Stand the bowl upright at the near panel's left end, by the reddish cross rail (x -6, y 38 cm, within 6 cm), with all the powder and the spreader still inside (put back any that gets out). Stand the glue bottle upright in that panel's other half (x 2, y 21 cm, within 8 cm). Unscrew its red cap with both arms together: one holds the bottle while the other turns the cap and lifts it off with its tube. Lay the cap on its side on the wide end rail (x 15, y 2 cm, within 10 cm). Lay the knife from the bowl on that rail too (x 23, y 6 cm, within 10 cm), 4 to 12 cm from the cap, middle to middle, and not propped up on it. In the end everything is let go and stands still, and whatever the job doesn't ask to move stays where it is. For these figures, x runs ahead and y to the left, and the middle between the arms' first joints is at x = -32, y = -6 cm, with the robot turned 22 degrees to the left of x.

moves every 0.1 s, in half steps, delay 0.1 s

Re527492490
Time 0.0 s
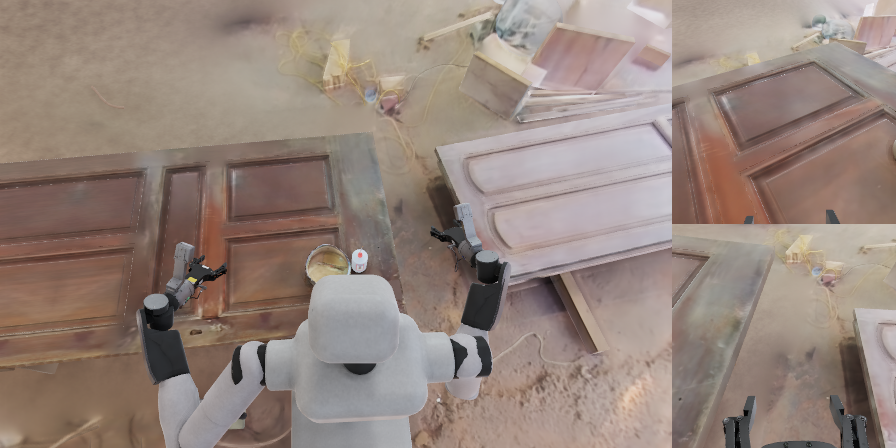C562 R588804410477558578596500529071e587797286 L402803377526557577594504465071e413773249

Re554482480
R503508495e566474475
R501510494e565470477
R501510494e565466479
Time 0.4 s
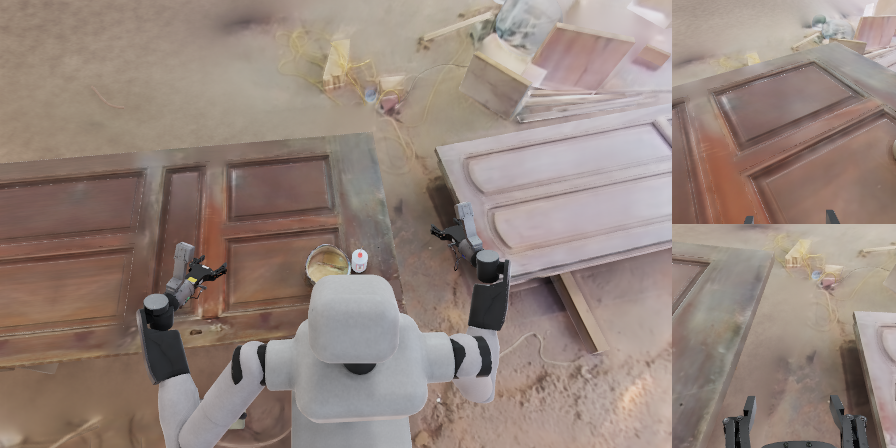C562 R588803410477557579596501528071e595793283 L402803377526557577594504465071e413773249

R501510494e564462481
R504512493497498495500e572454483
R508512494495500495500e576448486
R509510496497502495500e577442488
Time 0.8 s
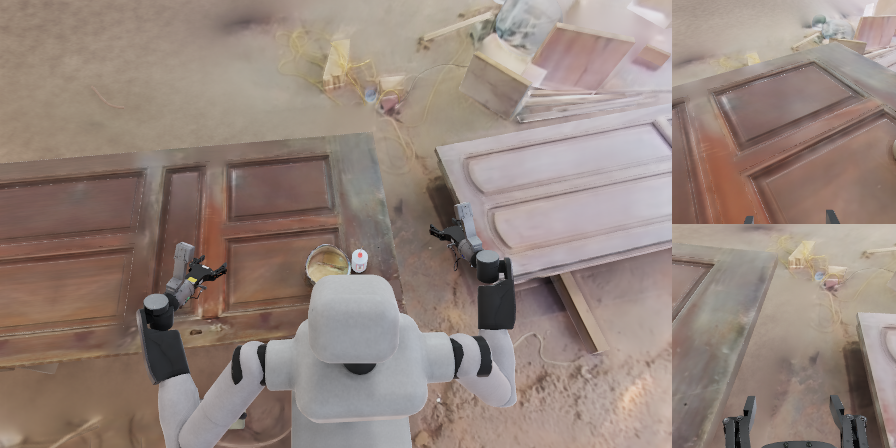C562 R587803410476557578596501529071e605787281 L402803377526557577594504465071e413773249

R505508497e570442490
R503510495
R503506497
hold
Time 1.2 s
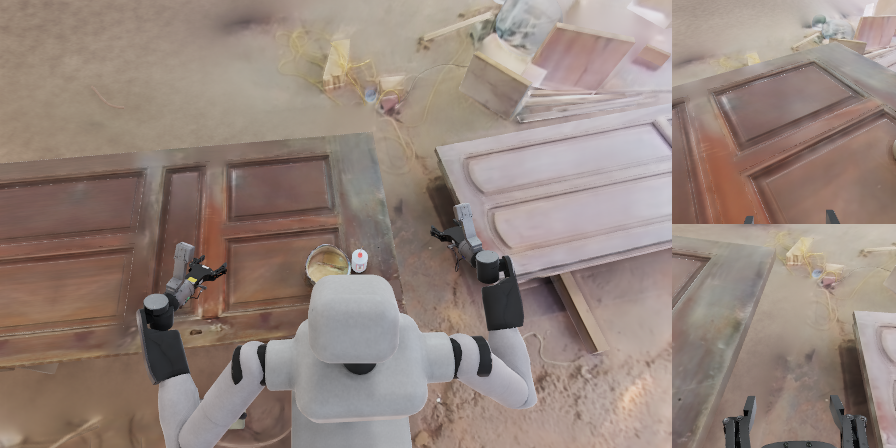C562 R588804410477558578596499529071e613782279 L402803377526557577594504465071e413773249

hold
hold
hold
hold
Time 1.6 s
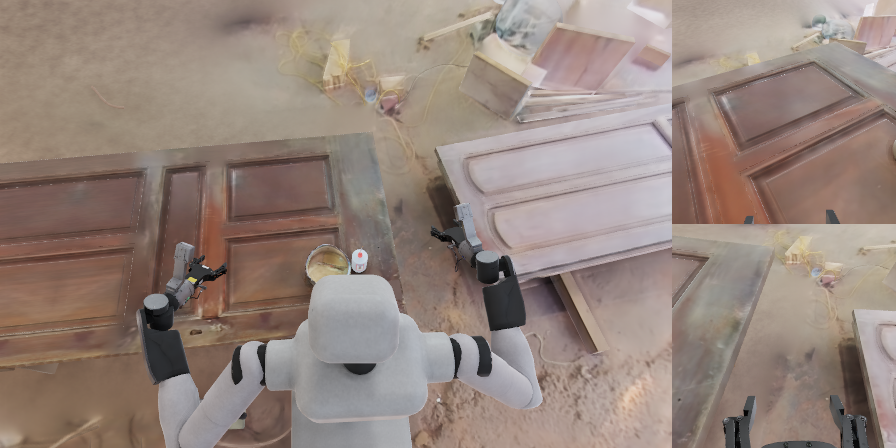C562 R588804410477558578596500529071e614780279 L402803377526557577594504465071e413773249

hold
hold
hold
R476496498495494495460
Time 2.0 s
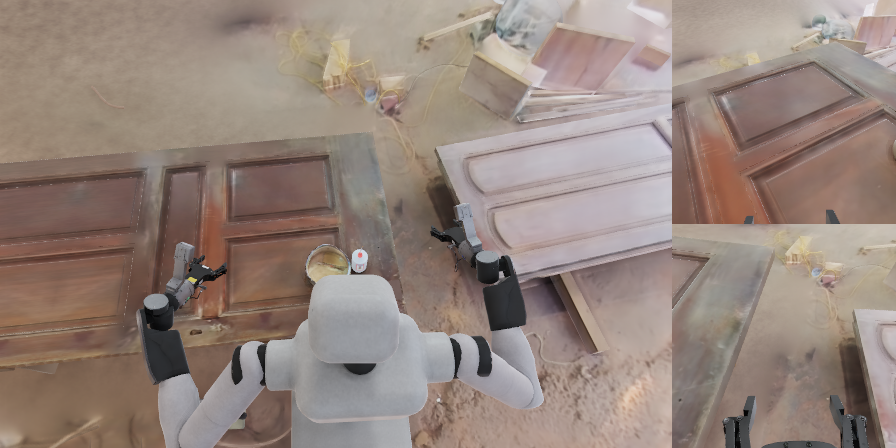C562 R588804410477558578596500529071e615780281 L402803377526557577594504465071e413773249

R453494499492488492460
R409474502491476487472
R384466504486470482490
R365458506486466480500
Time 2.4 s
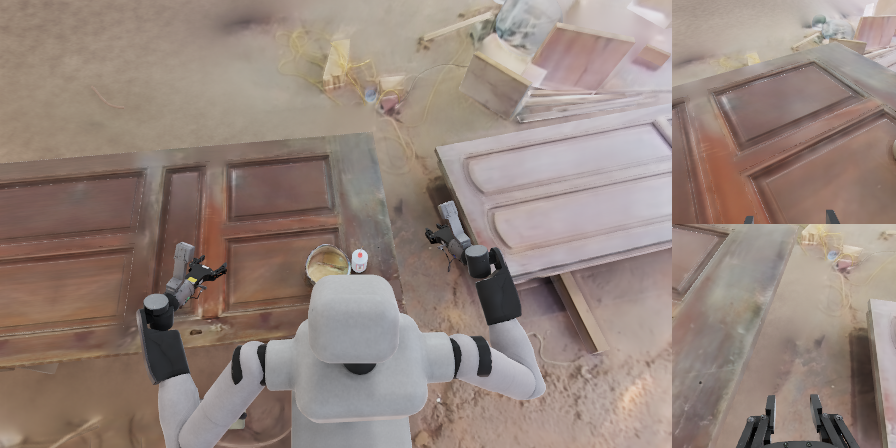C562 R572805407473570566591496542031e618777291 L402803377526557577594504465071e413773249

R362452509486464480500e524444644
R360452509486464480500e540390664
R380456512486464474500
R374456510484464471500e487348680
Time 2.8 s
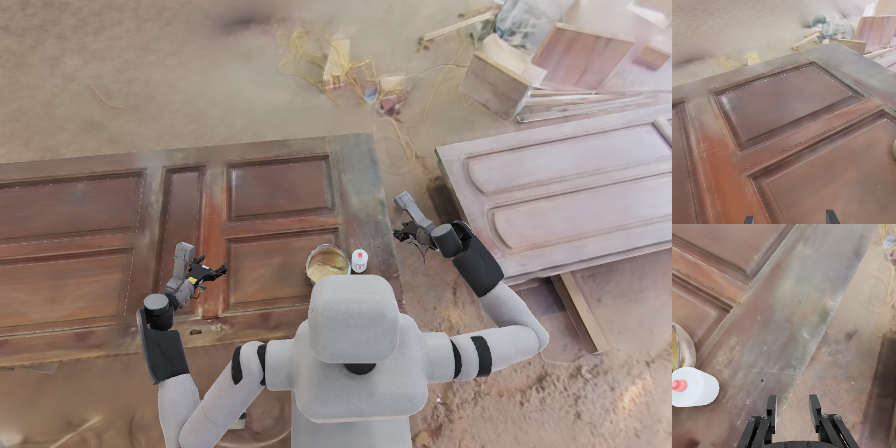C562 R545801405467581549578494563031e619765316 L402803377526557577594504465071e413773249

R359452511483460469500e450328687
R357454510483460469500e419322680
R359454511484460465500e390314664
R372468508488460466500e374330636
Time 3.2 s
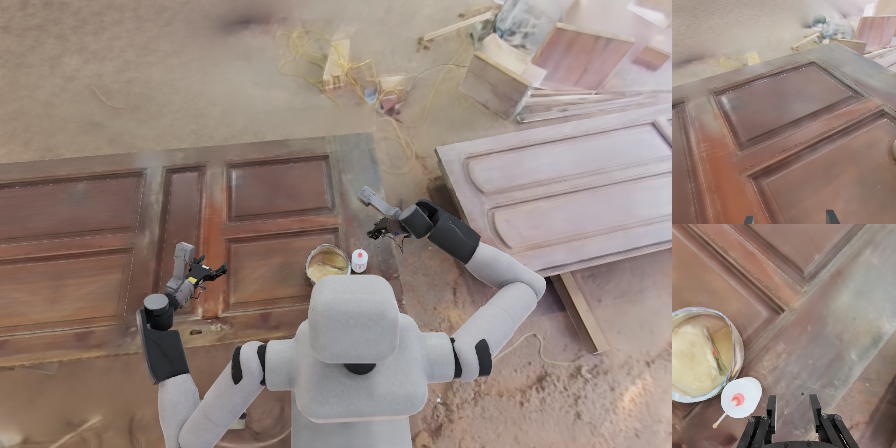C562 R522799403467590530562497578031e610745341 L402803377526557577594504465071e413773249

R386480505489464469500e367356605
R415506495494470476500
R435534480492476482500
R454562462491480485500
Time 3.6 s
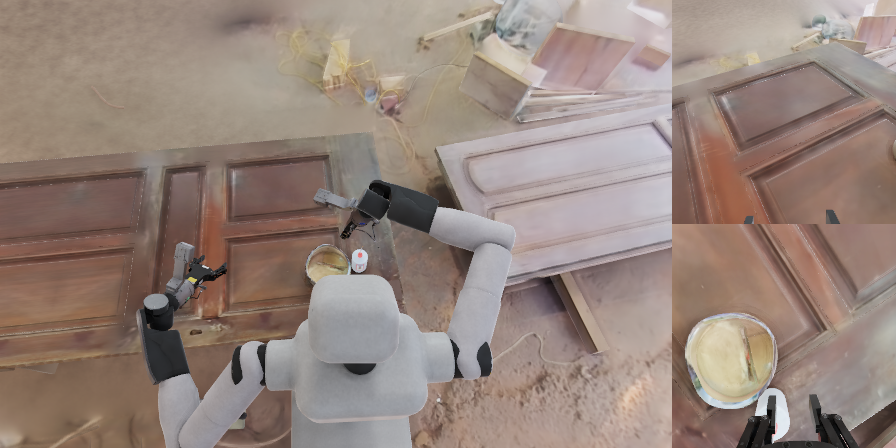C562 R503803400478597514542496591031e590728357 L402803377526557577594504465071e413773249

R462570460493482488500e440490516
R470582454490484489500e445496513
R478584455493484488500
R481562469496488493500
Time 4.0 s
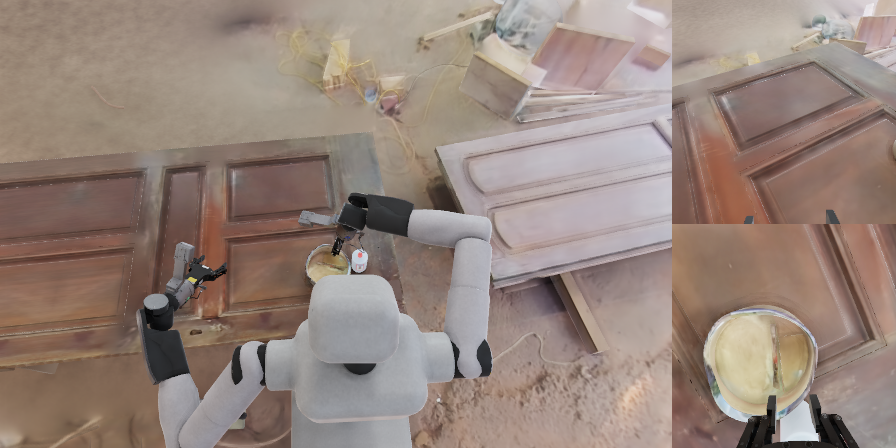C562 R496818391485599507531498595031e579728361 L402803377526557577594504465071e413773249

R487548470493490494500
R493522486497494497500e474484504
R495508495e485480502
R502494509
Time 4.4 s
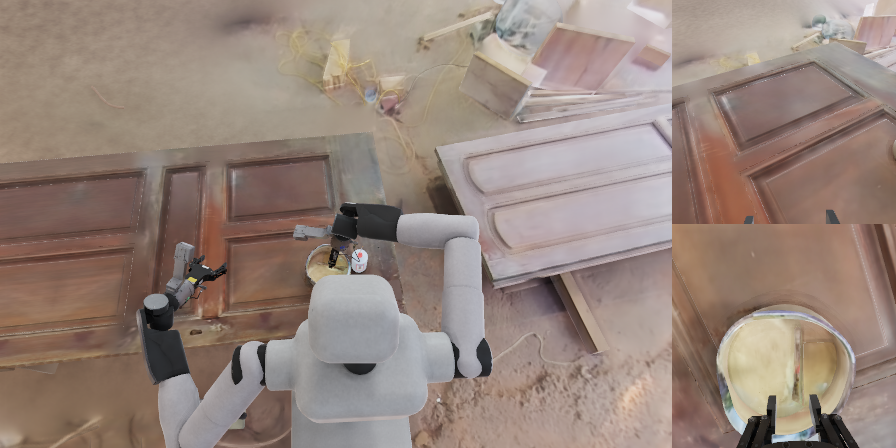C562 R495826386487599502527502596031e574729361 L402803377526557577594504465071e413773249

R498490508
R499492506
R499492506
R497494503
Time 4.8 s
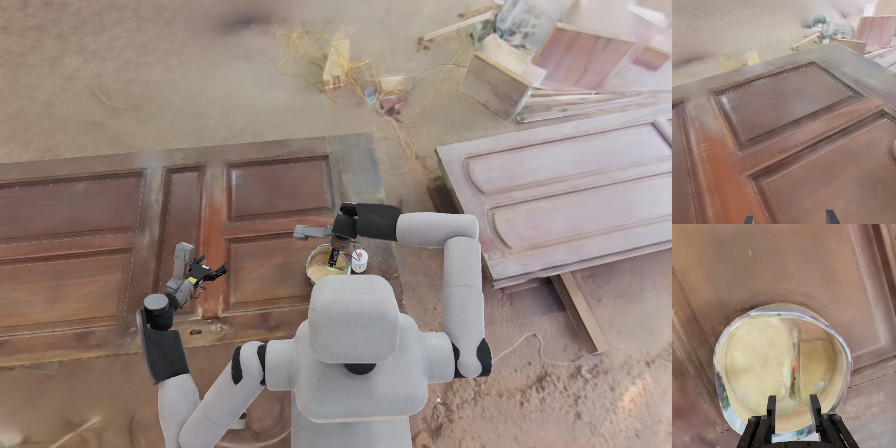C562 R495825387487599503527501596031e573728361 L402803377526557577594504465071e413773249

R498496501
hold
hold
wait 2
R498522501500502500487
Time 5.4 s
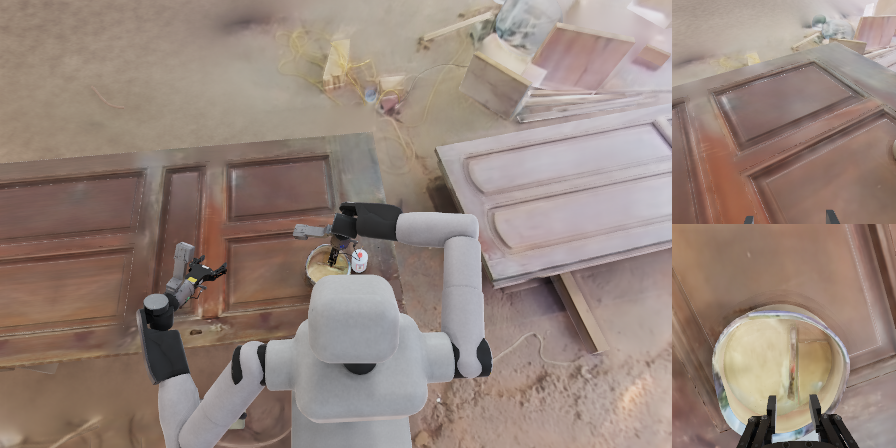C562 R494825387487599503527500596031e573729362 L402803377526557577594504465071e413773249

R495546503500502500487
R496578499498502500491
R497596495e467542500
R500580490e471532499
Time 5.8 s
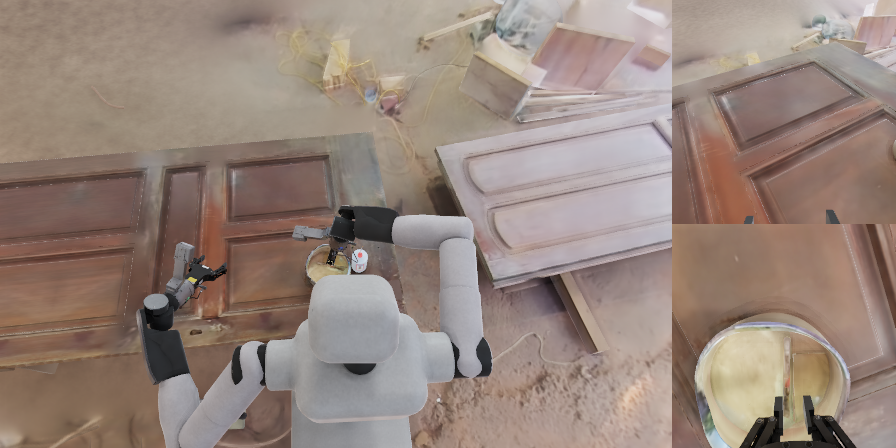C562 R492836390486599505528499596018e570733362 L402803377526557577594504465071e413773249

R504558491
R502538492
R504530491
R502520490498502500483
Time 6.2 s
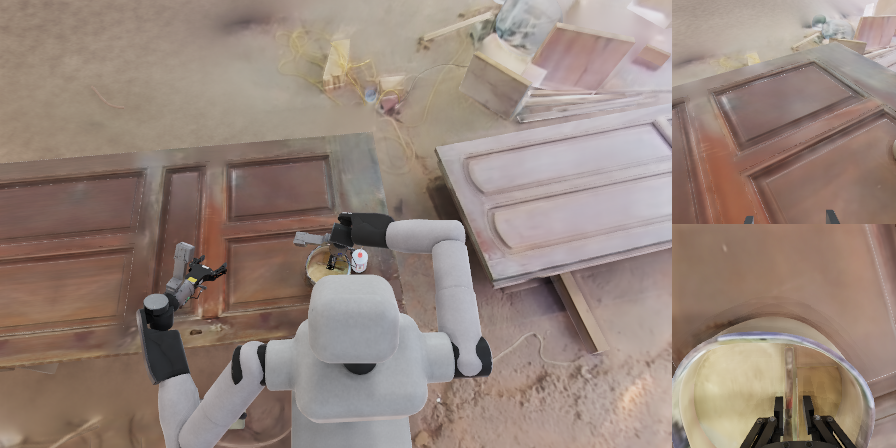C562 R493843390486599505528499596018e567736361 L402803377526557577594504465071e413773249

R502514492498502500483
R502510492498500500492
R502508492
R502508492
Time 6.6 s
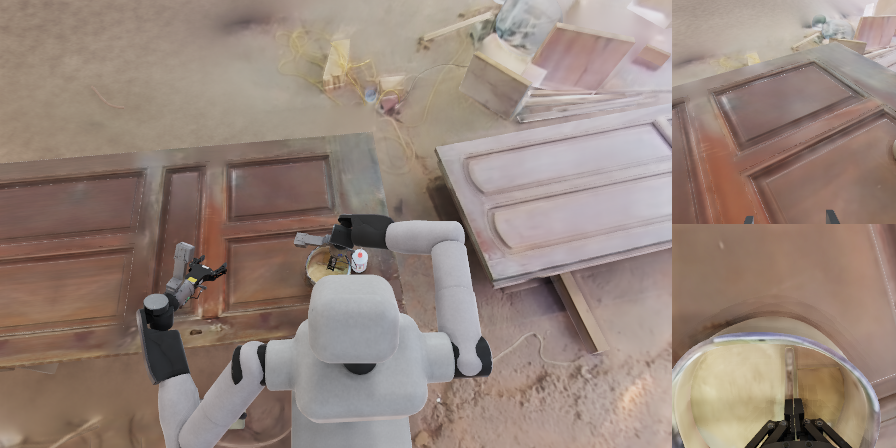C562 R493844389487599505529499596000e567737361 L402803377526557577594504465071e413773249

R502508492
R501484494
R501460496
R499424506
R497398512
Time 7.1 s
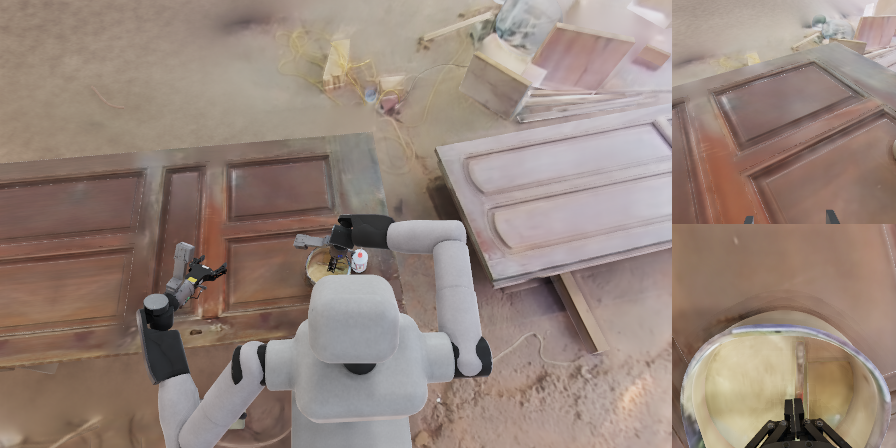C562 R494838387487599502528502596000e568734361 L402803377526557577594504465071e413773249

R497412514
R497434514e502442500
R500464508e496458499
R503482511
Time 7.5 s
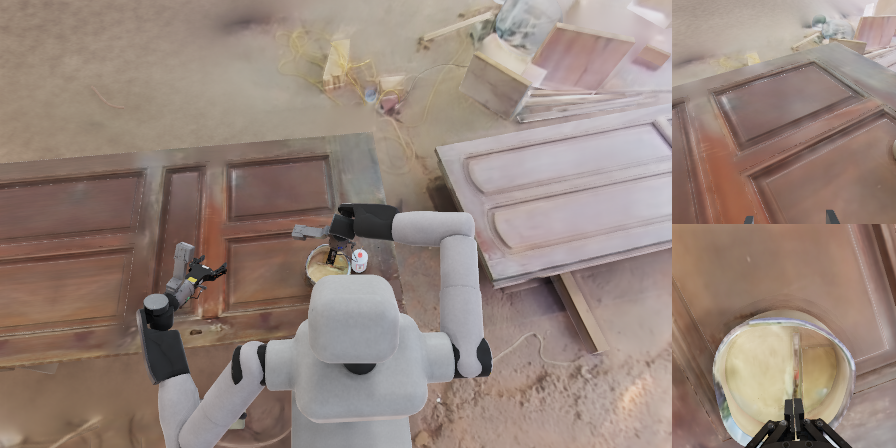C562 R493825388487599503529501596000e570726362 L402803377526557577594504465071e413773249

R501494504
R501496504
R501496506
R501496506
R499496504
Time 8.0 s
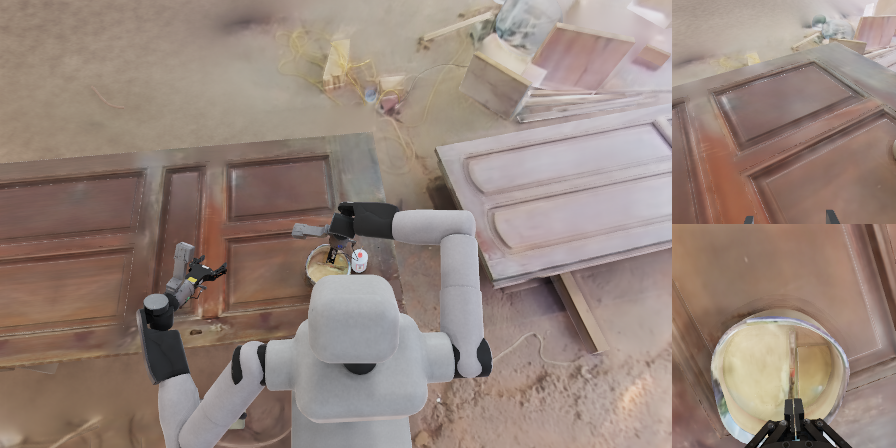C562 R493825388487599503528500596000e570724362 L402803377526557577594504465071e413773249

hold
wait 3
R500522500500500500517
R500546500500500500517
R503580495498500500514
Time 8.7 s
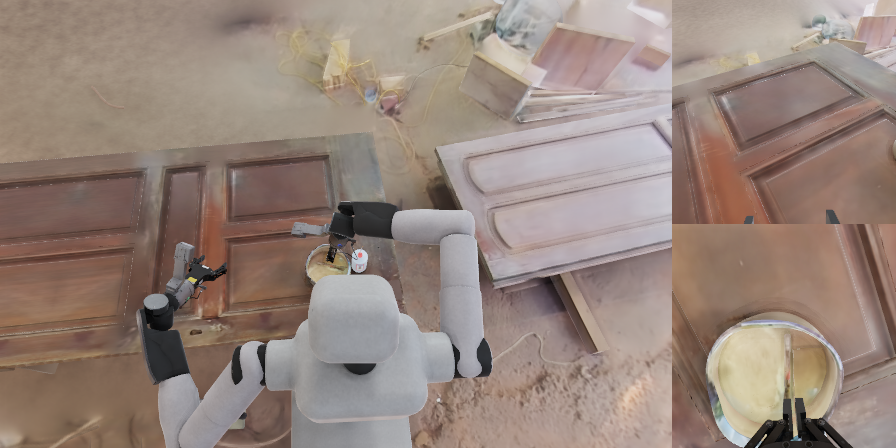C562 R493827390486599505528499596014e569726362 L402803377526557577594504465071e413773249

R503600488
R503584486
R504560484
R500538490
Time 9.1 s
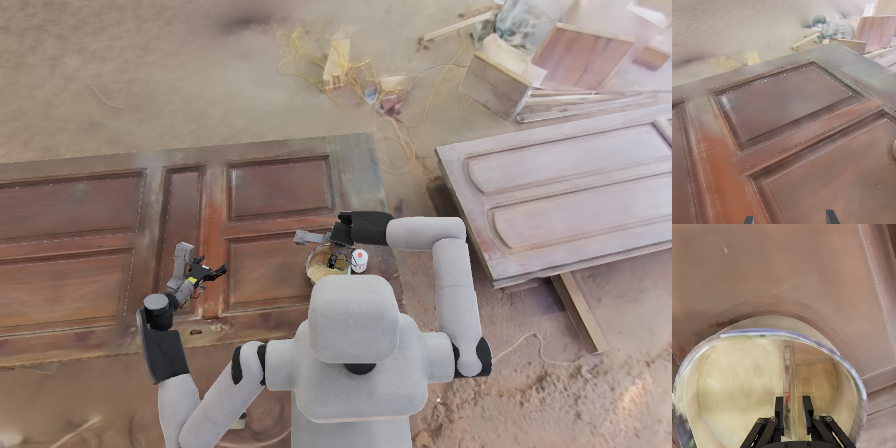C562 R493842390486599505528499596017e566733362 L402803377526557577594504465071e413773249

R502532490
R500520490498500500483
R502512490496500499483
R503510488496500499492
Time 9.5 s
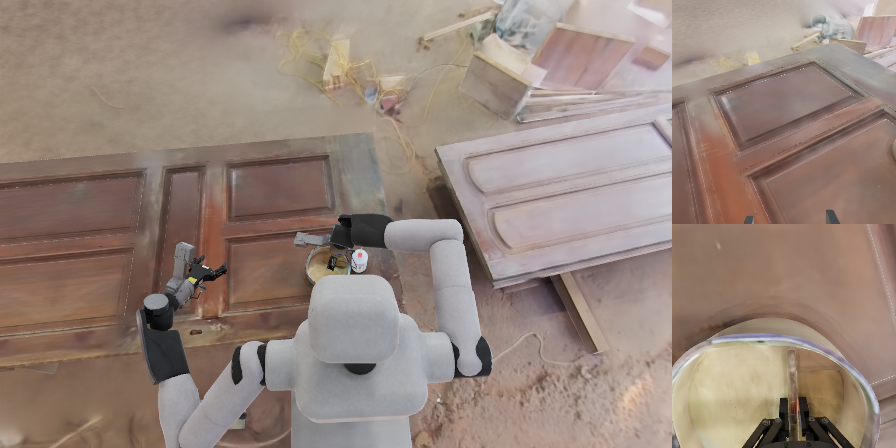C562 R493844390486599504529500596008e565735361 L402803377526557577594504465071e413773249

R502510490498500500494
R502510490498500500494
R502510490498500500494
R502508490
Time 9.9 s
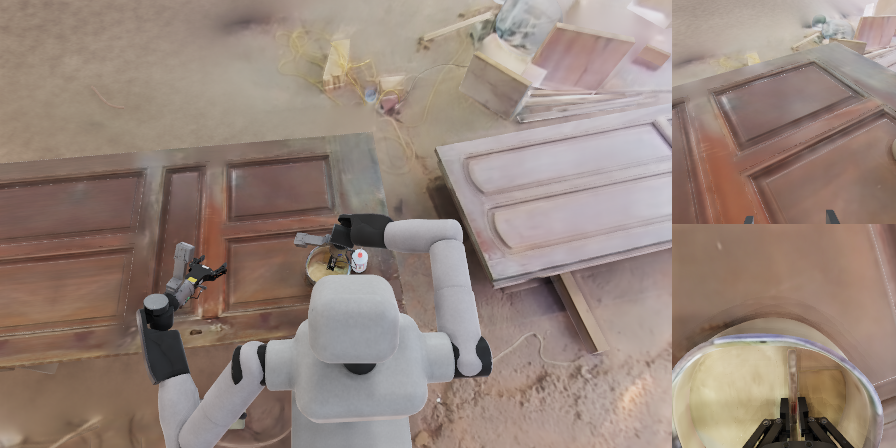C562 R493844390486599505529499596008e565735361 L402803377526557577594504465071e413773249

R502508490
R502508490
R502508490
R502508492
R502508492
R502508492
R502508490
R502508490
R502508492
R502508492
R502508492
R502508490
R501486494
R500464498
R500426502
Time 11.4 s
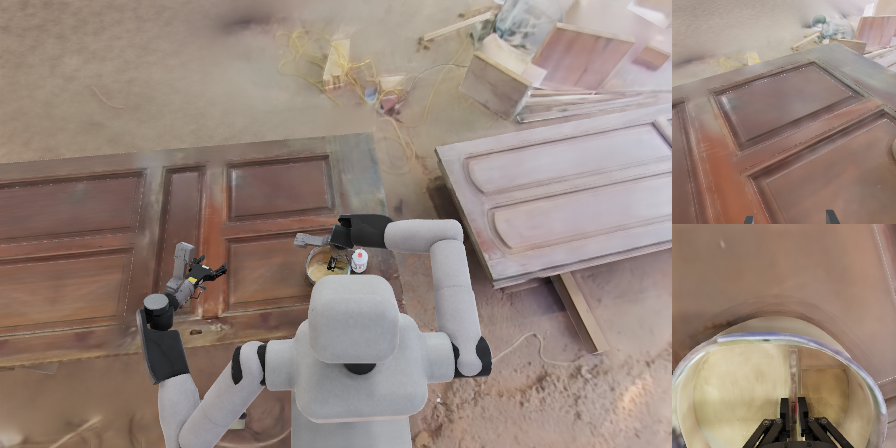C562 R494843388487599502528501596008e566733362 L402803377526557577594504465071e413773249

R495394513
R495406513
R495428511
R498460508
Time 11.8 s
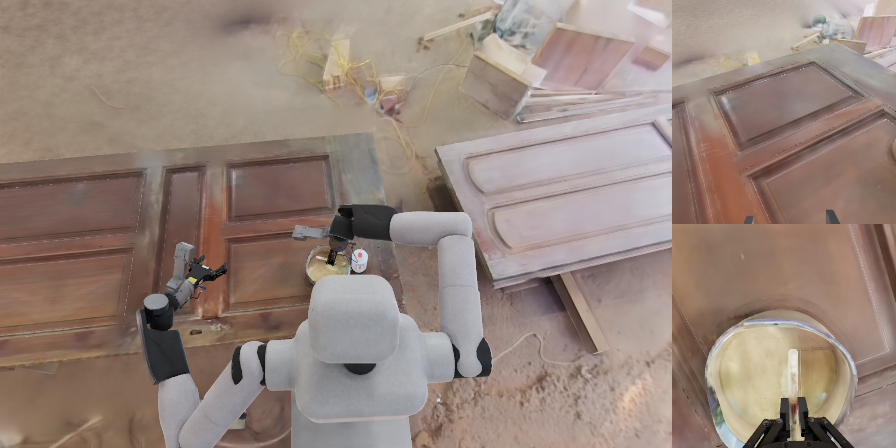C562 R493827388487599502529502596008e569726362 L402803377526557577594504465071e413773249

R498480510
R498492508
R499492506
R499492506
R499492506
R499494506
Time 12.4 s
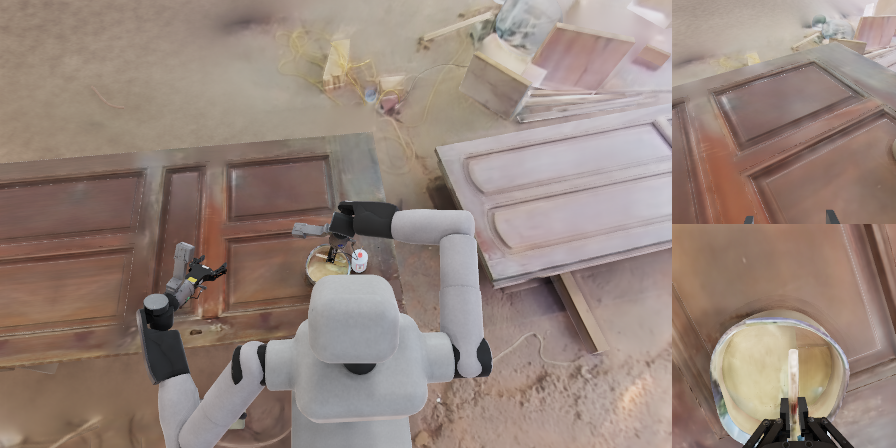C562 R493825389487599503529501596008e570724362 L402803377526557577594504465071e413773249

R499496504
hold
hold
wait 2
R487500518500498500494 L522506503496498501471
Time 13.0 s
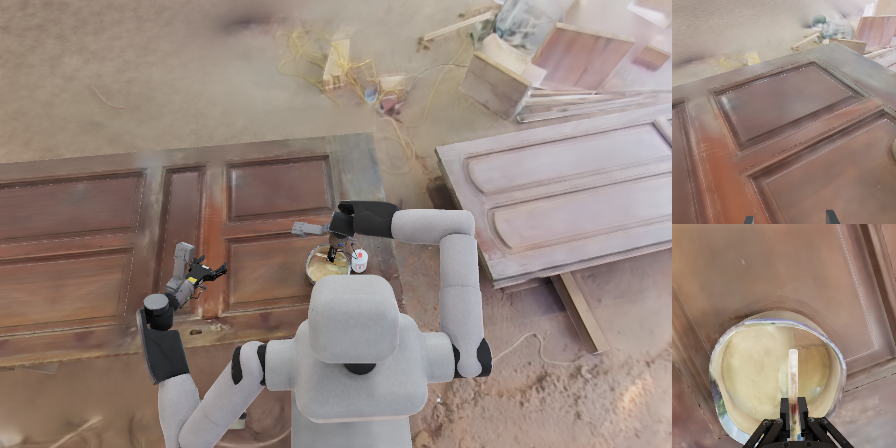C562 R493825389487599503528501596008e568724362 L402803377526557577594504465071e413773249

R475500533 L546514507489498503471
R477502542500496498494 L589522514481498503482
R488502542 L615528518476496506500
R511502540502496499494 L637528521475498508500
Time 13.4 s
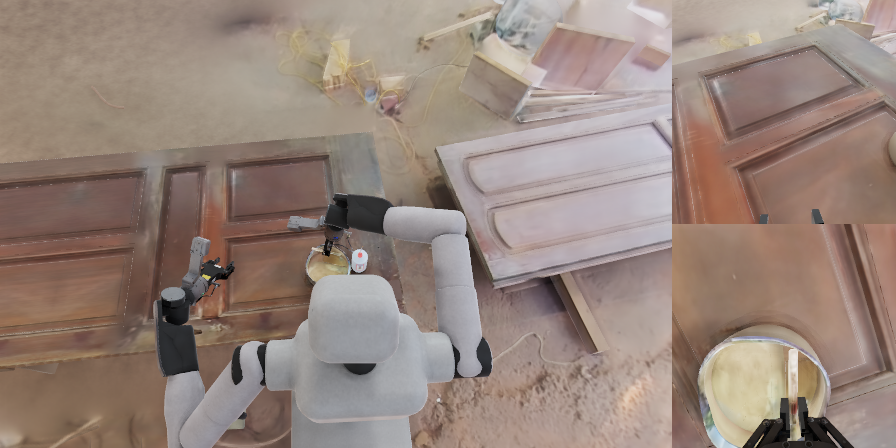C562 R489825396487599502526501597008e564723362 L416809379521569569595502470042e414776254

R528502536 L641528522474498506500
R564502542500496500494 L644526525474500504500
R589502555 L643524529476500506500
R612508565500498498494 L642542518466496514500e435474665
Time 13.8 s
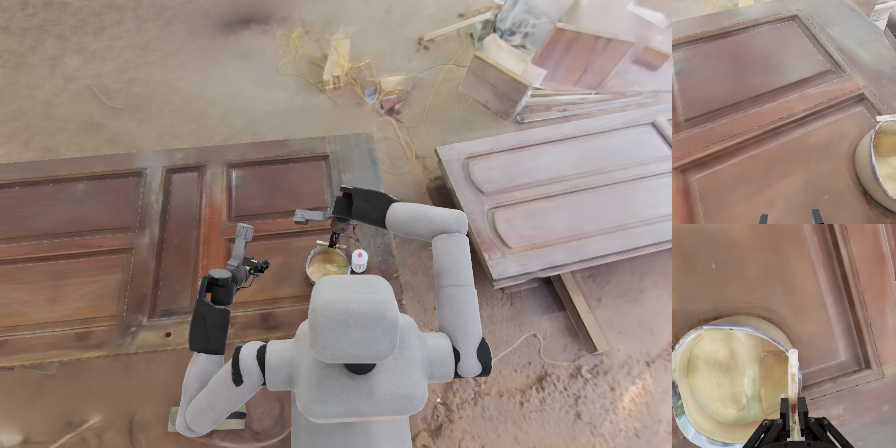C562 R499825404486599502522501598008e566722362 L440813384518578560596499472042e412781268

R615512561500496498494 L662556511457494516500e482502699
R614532547500496498494 L670564505450496521500e519518717
R611548533502496499494e561534494 L677566502447498524500e511480748
R587554513e553544494 L657558497451500525500e502452742
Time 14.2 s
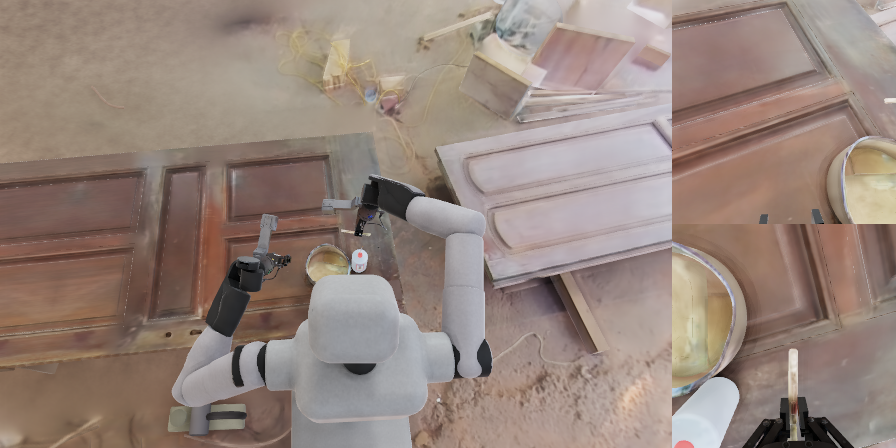C562 R521829416487599504517498599008e575722361 L459818388518584551597493477042e409779288

R561556494496500501494 L622550491455504530500e497428722
R533554492 L559534488470504530500e492428657
R520560493 L509512498487502521500e487442585
R509554490 L492498508500500508500
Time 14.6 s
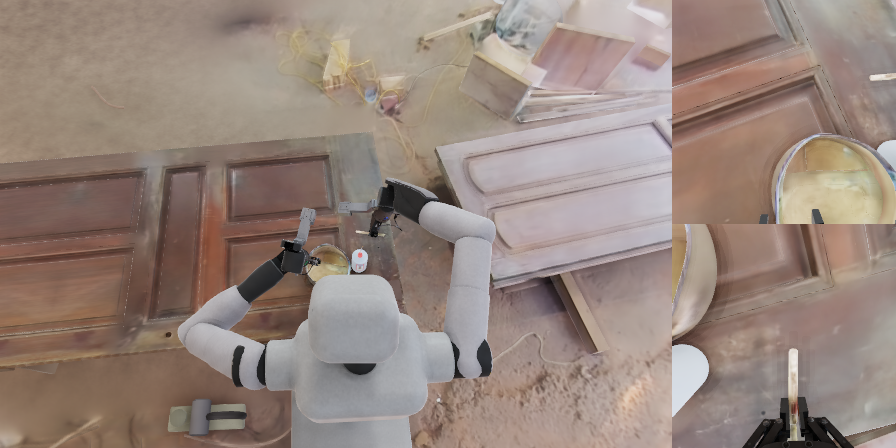C562 R530837417486599504517499598008e580728360 L476825387508594533597500476042e409773313

R503546488e499542498 L495498505
R500528490496500499516e502530499 Le489482510
R497518487495502503516 Le489482510
R500510492498500501513 L497496503
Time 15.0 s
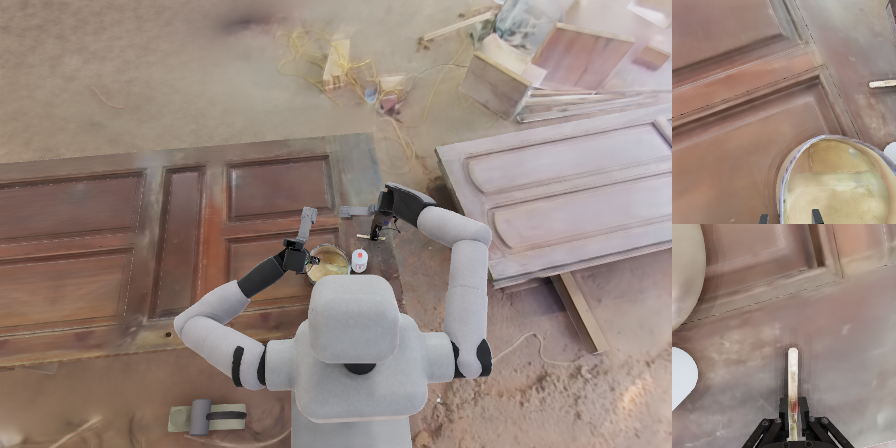C562 R530842417486599503517500599019e580733360 L475825387507594534597501476042e407769316

R500510492 L500498500
R500510490
R500510490
R499508494
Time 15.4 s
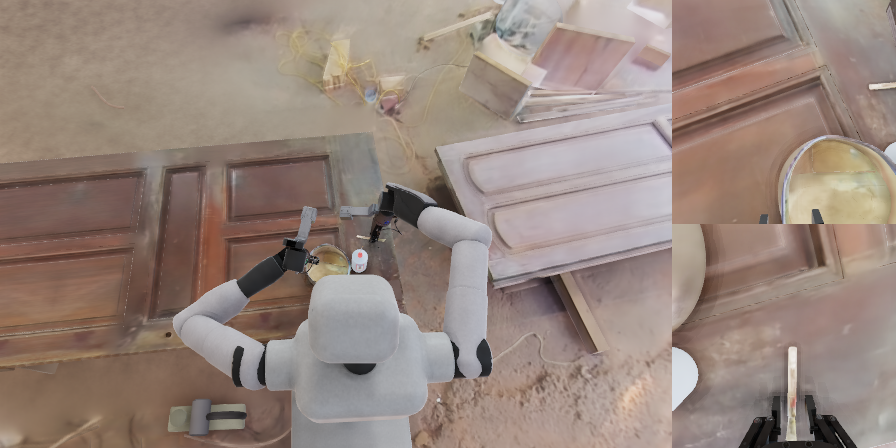C562 R530843416486599502517500599022e580733360 L475825387507594534597501476042e407769316

R499506496
hold
hold
hold
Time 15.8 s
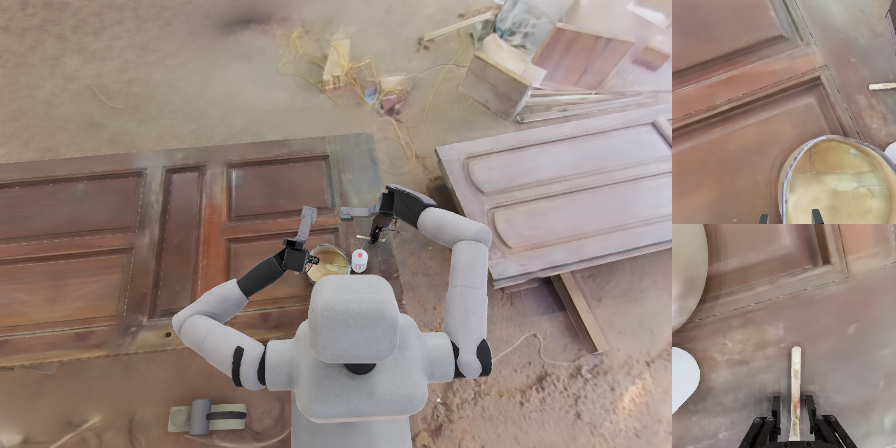C562 R530843416486599502517500599022e581733360 L475825387507594534597501477042e407769317

R500480500 L500518508
R500462500 L499534514
R500452502502500507500 L497552512e504498507
R500454500504500516500 L500560508e504500507
R503470488505498528500 L497550505
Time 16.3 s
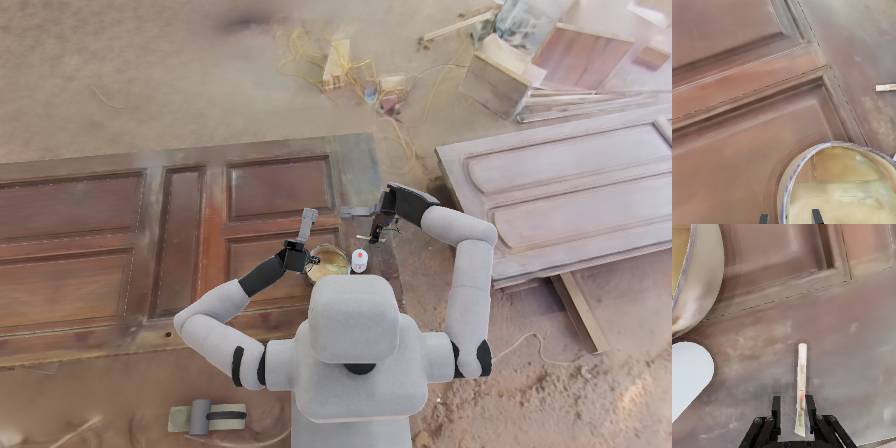C562 R530838413482598502516501599022e587731358 L475833390507594534597501476042e407769317

R505480481507498539500 L498542500
R509488471505500547500 L501524496498500500460
R511494462504498550500 L499510496498498501460
R512498458504498552500e585548440 L500502500500500500471
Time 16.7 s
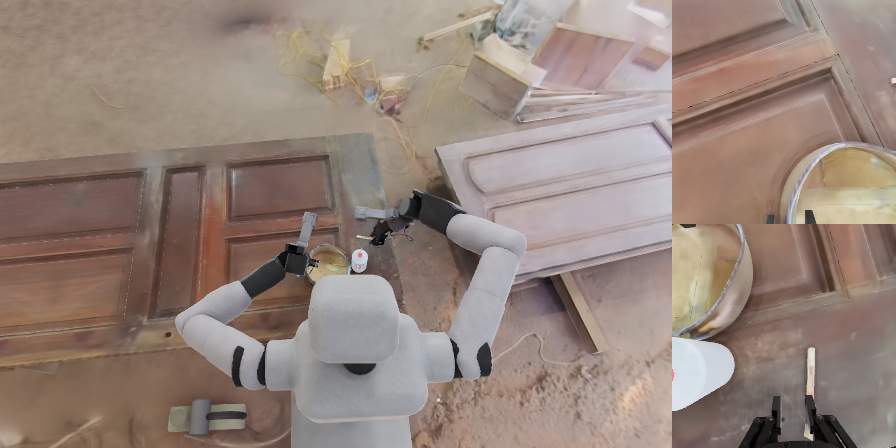C562 R529834409451587506512501599022e602733351 L474838390506594534597502477011e408770317

R512500458504498550500e570554441 L502502500500500500490
R512500450504500552540 L500502500500500500490e496490507
R516500442502498550540 L500500500500500500490e496488509
R520500435501498546537
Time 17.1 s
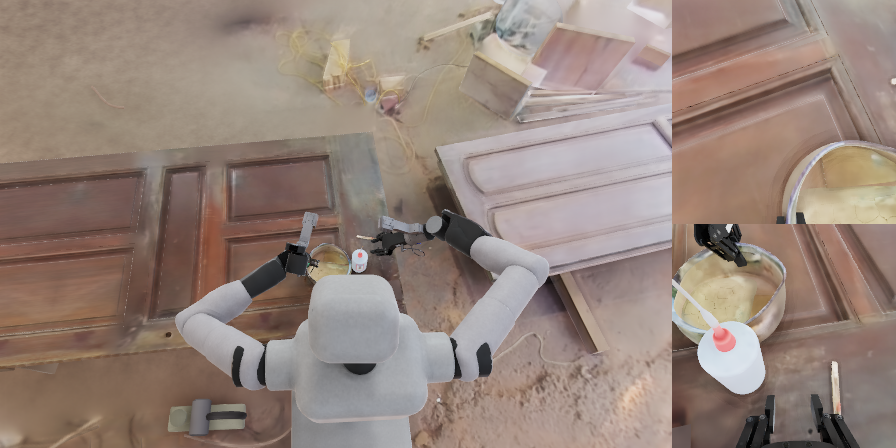C562 R531832399421561507509500600053e615742341 L475838390507594534597501477010e408769317

R518500434503500540518
R515502448501500529507
R513502464500500518500
R506500485500500508500
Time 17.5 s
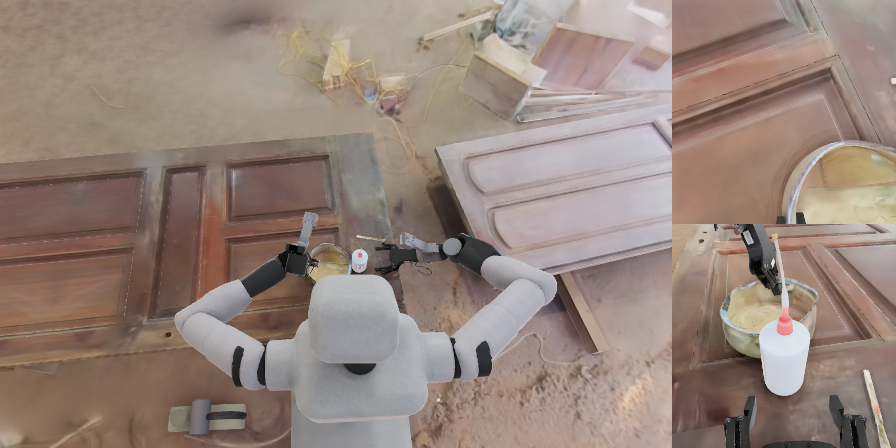C562 R533831389409542507507500600070e619747334 L475838390507594534597501477010e408769318

R505502497
hold
hold
hold
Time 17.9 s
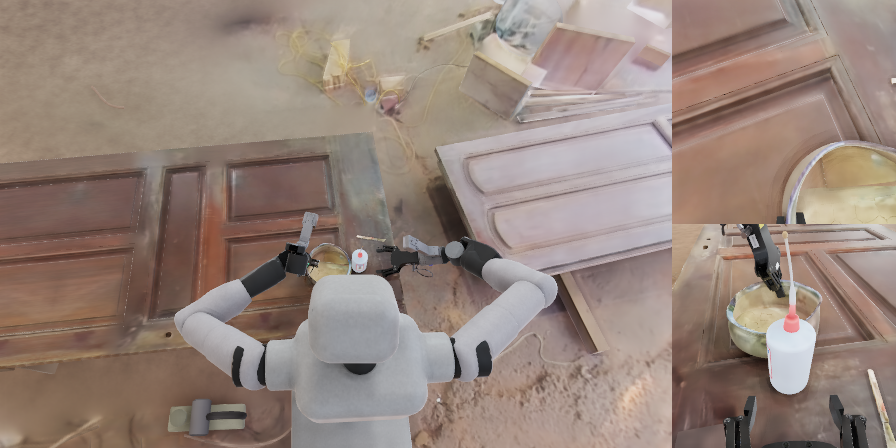C562 R534831388409541507508500600070e619748334 L475838390507594534597501477011e407768318

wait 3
R475506500 L494486501
R453512499 L487472501
R433514498 L478466507
R426514498 L471470509502504500490
R435508498 L450484510502508500490
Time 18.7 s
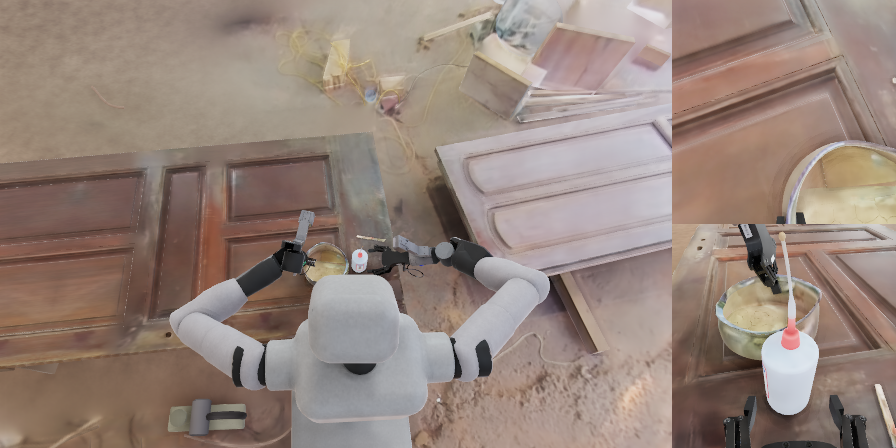C562 R523833389409541507508500600070e615750337 L470834390507594533597501476011e404765316

R447506497 L431492512502510499490
R471502499500500500460 L398496514502512500490
R490500498500500500460e499510496 L377498513500514502490
R500502500500500500460e504508493 L365498512500514502490
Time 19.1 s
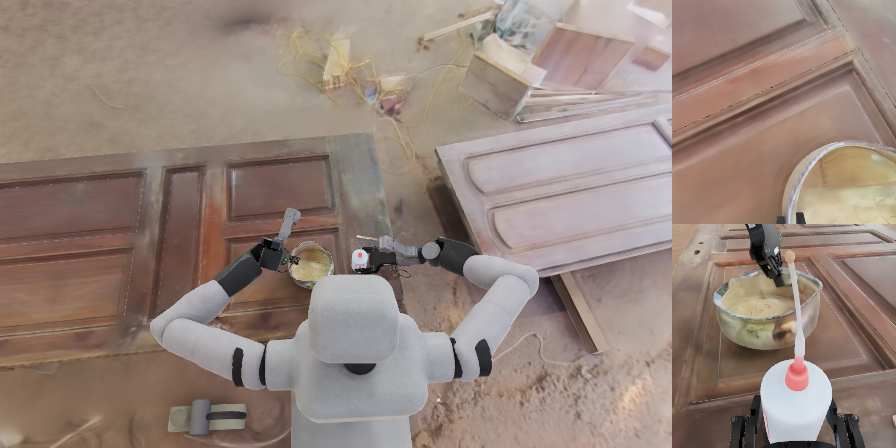C562 R516834389409541507508500600053e612752339 L453834391512594532594500465011e396757309

R500502500500500500460 L364496516501516502490
R500502498500500500460 L371496514501514502490
R502500499500500500460 L378496511501512502490
R502500500 L404496512501510502490
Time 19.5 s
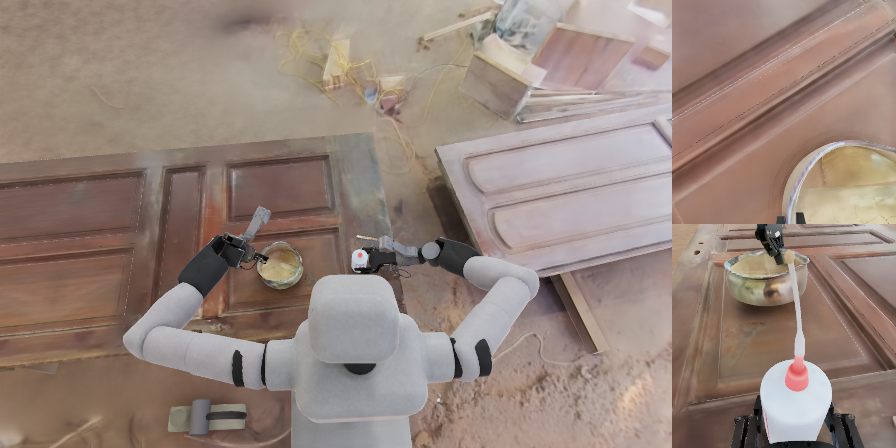C562 R516834389409541507508500600053e612753339 L429834393516594531588500453011e389747302

L425498510500506502490
L454506509
L467514508502502500490
L483520504
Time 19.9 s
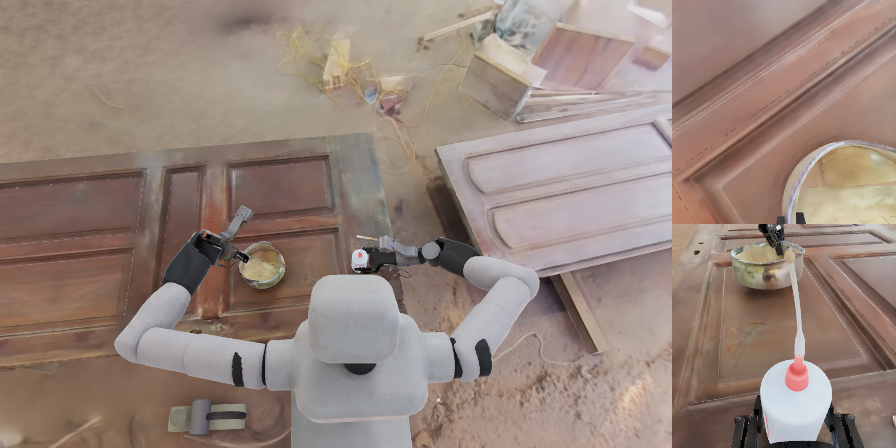C562 R516834389409541507508500600053e612753339 L418836394516594530587501450011e388743301

L487522503
L497514503500500500526
L501506502500500500526
L502502500500500500521
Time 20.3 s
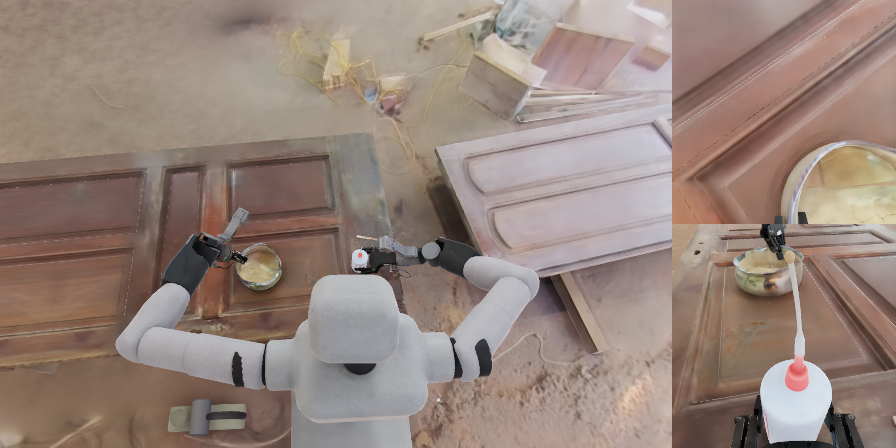C562 R516834389409541507508501600053e612753339 L416838395516594530587501450031e388744301

L500502500500500500505
hold
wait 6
R492488500 L500476500
R485474501 L500454500
